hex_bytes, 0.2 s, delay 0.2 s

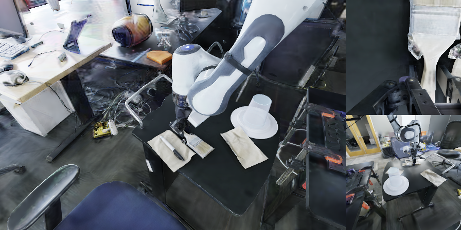R 41 561 485, 2 100 1, -72 2 -70, 31. Camera 577, -1 70 72, 100 1 0

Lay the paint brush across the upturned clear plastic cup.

8067FD8077F67F9803B95
